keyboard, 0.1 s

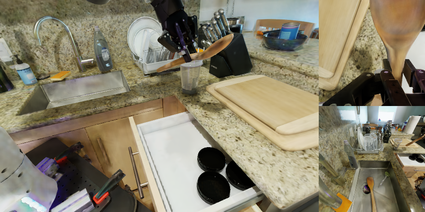R 80 131 453, 43 89 -13, -73 26 -63, 25. Camera 522, -4 55 84, 100 7 0

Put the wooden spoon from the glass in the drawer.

> a4 f13 s6 i1 e1 j3 x25
